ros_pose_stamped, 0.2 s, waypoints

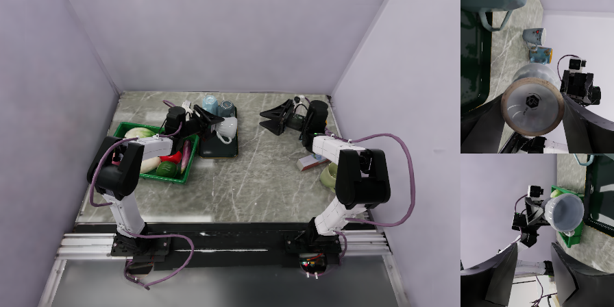R 409 -139 235, 54 83 -12, -5 -12 -99, 49. L 433 34 163, 61 -74 -28, 12 -26 96, 73. Camera -124 9 863, 51 -3 -86, -2 -100 2
right_pose: {position: {x: 0.4091, y: -0.1393, z: 0.2346}, orientation: {x: -0.722, y: 0.202, z: -0.195, w: 0.633}}
right_gripper: {position: 0.0493}
left_pose: {position: {x: 0.4326, y: 0.0344, z: 0.1626}, orientation: {x: 0.763, y: 0.242, z: 0.220, w: 0.558}}
left_gripper: {position: 0.0726}

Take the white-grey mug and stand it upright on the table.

right_pose: {position: {x: 0.4200, y: -0.1212, z: 0.2569}, orientation: {x: -0.686, y: 0.214, z: -0.207, w: 0.664}}
right_gripper: {position: 0.0497}
left_pose: {position: {x: 0.4282, y: 0.0283, z: 0.2062}, orientation: {x: 0.709, y: 0.232, z: 0.233, w: 0.623}}
left_gripper: {position: 0.0316}
